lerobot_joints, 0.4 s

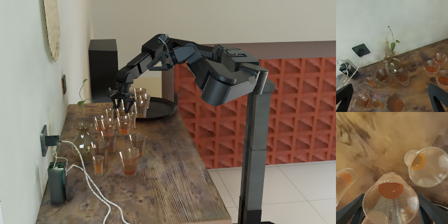R joints -97 22 113 -75 -105 -7 63, 555 -86 71, 13 12 -98, 68 -73 0, 68. L joints 104 -54 -82 135 48 61 -82, 424 225 358, 93 1 -36, -11 -95 -30, 99. Camera 506 1788 737, -9 -94 -34, -100 10 0
{"right_j1.pos": -97.2, "right_j2.pos": 22.1, "right_j3.pos": 112.7, "right_j4.pos": -75.1, "right_j5.pos": -104.5, "right_j6.pos": -7.0, "right_j7.pos": 62.5, "right_grip.pos": 68, "left_j1.pos": 103.5, "left_j2.pos": -54.3, "left_j3.pos": -81.6, "left_j4.pos": 134.9, "left_j5.pos": 47.8, "left_j6.pos": 60.9, "left_j7.pos": -82.4, "left_grip.pos": 99}

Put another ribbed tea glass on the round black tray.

{"right_j1.pos": -103.2, "right_j2.pos": 22.9, "right_j3.pos": 110.8, "right_j4.pos": -77.8, "right_j5.pos": -107.8, "right_j6.pos": -9.5, "right_j7.pos": 67.6, "right_grip.pos": 58, "left_j1.pos": 103.5, "left_j2.pos": -54.3, "left_j3.pos": -81.6, "left_j4.pos": 134.9, "left_j5.pos": 47.8, "left_j6.pos": 60.9, "left_j7.pos": -82.4, "left_grip.pos": 99}
